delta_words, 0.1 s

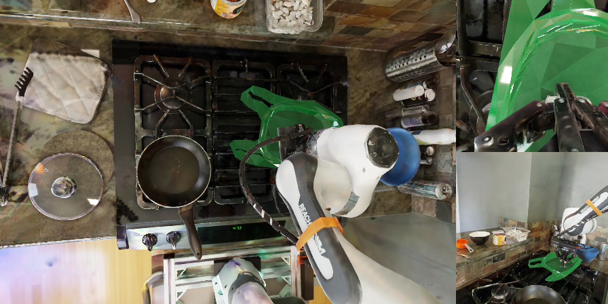R 335 679 7, 1 100 1, -12 -1 99, 3. Camera 770, 21 98 -1, 98 -21 0

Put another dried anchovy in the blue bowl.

R right 13 up 61 away 9 tipnear 1 close 3
